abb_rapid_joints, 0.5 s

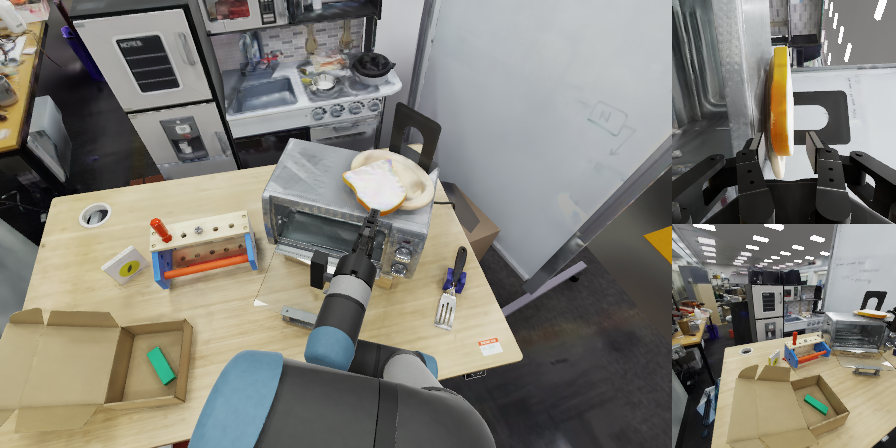R joints -213 -71 138 -241 -95 -88, 520 -205 289, 78 -62 -11, 7 -9 99, 39. Camera 162 11 914, 51 -20 -84, -35 -94 0
MoveAbsJ [-213.0,-70.7,137.8,-240.5,-95.5,-88.1], vmax, fine, tool0;
g_MoveTo 38.9;

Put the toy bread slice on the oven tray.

MoveAbsJ [-213.9,-69.9,138.3,-242.6,-93.2,-89.9], vmax, fine, tool0;
g_MoveTo 38.8;
